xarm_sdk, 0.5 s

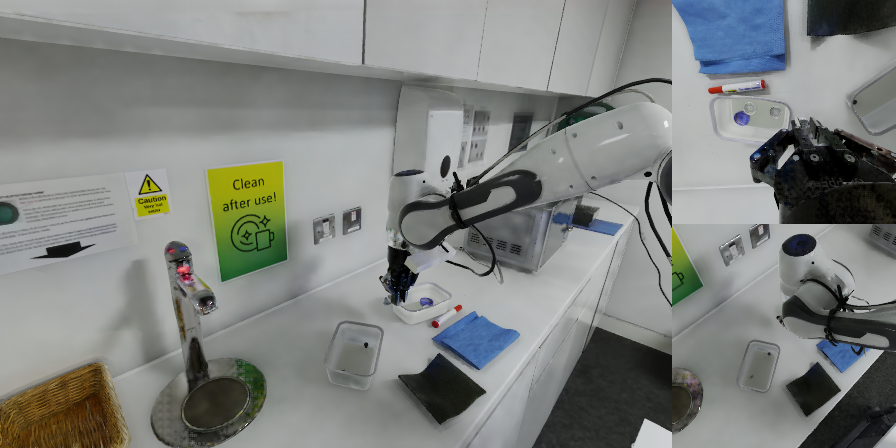R 644 58 87, 4 -6 -100, 8 100 -6, 23. Camera 165 658 555, 74 -59 -33, -62 -78 1
arm.set_servo_cartesian([643.6, 58.1, 87.1, -176.8, 2.3, 175.6])
arm.set_gripper_position(228)

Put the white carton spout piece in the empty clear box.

arm.set_servo_cartesian([646.8, 8.8, 96.3, -176.7, 2.5, 198.4])
arm.set_gripper_position(1)
